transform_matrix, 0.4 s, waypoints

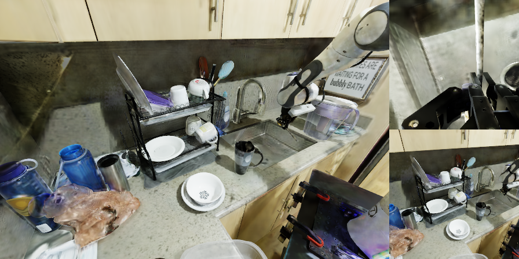R 390 -481 236, -9 -18 -98, 59 79 -20, 8. Camera 277 528 725, 57 -64 -51, -75 -66 -1
matrix: -0.805 0.586 -0.089 0.390 0.592 0.786 -0.180 -0.481 -0.035 -0.198 -0.980 0.236; gripper: 0.008

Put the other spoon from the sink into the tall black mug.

matrix: -0.512 0.859 -0.018 0.394 0.746 0.434 -0.506 -0.394 -0.426 -0.272 -0.863 0.392; gripper: 0.000
